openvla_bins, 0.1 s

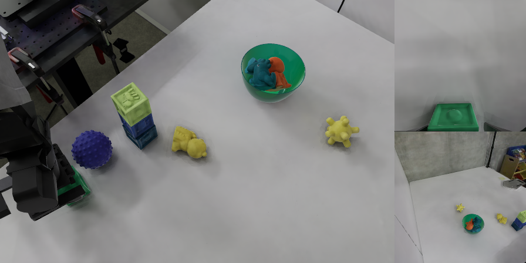R -272 111 704, -22 54 81, -59 -73 33, 74. Camera 701, 0 -46 -89

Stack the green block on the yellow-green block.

128 127 128 128 128 128 255
